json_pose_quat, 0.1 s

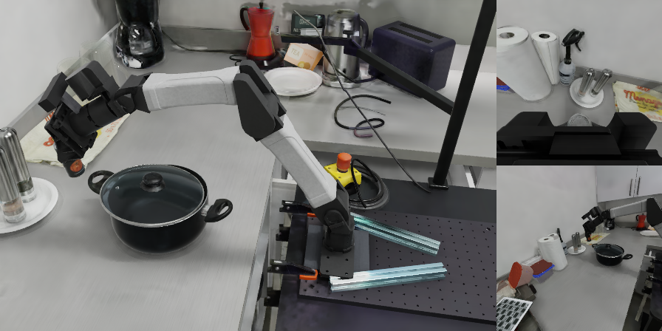R 613 -3 251, 85 1 -53, 11 -98 15, 37. Camera 57 845 884, 14 -80 -58, -99 -17 0
{"arm": {"position": [0.613, -0.003, 0.251], "rotation": [0.042, 0.871, 0.084, 0.482], "gripper": 0.037}}

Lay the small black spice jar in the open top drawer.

{"arm": {"position": [0.585, -0.107, 0.221], "rotation": [0.109, 0.894, 0.081, 0.427], "gripper": 0.000}}
